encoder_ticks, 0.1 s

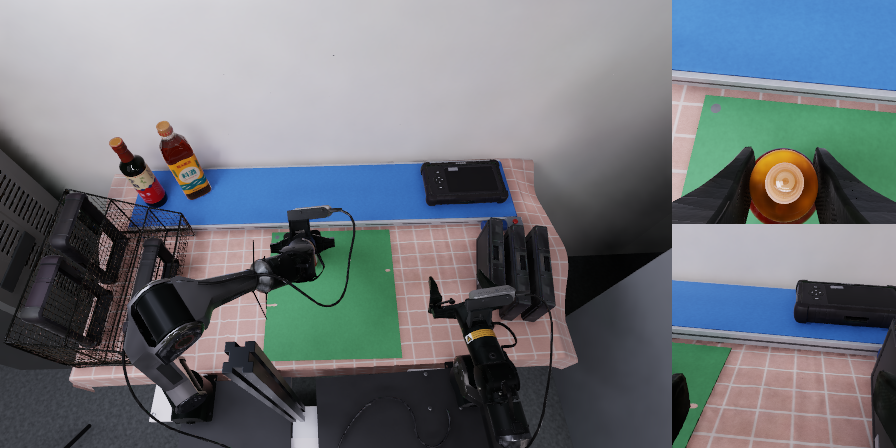R joints 2 0 2 -2 15 -1, 183 -280 164, 96 7 -25, 8 -100 4, 100. L joints -54 98 -61 51 43 -92, 325 54 130, 64 4 -77, 5 -100 -1, 31. Camera -140 -20 965, 51 -1 -86, -5 -100 -2
2070,2047,2076,2029,2223,2037,100,1432,3163,1355,2631,2534,1000,31

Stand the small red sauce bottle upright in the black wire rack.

2070,2047,2076,2029,2223,2037,100,1432,3150,1337,2606,2554,1032,0
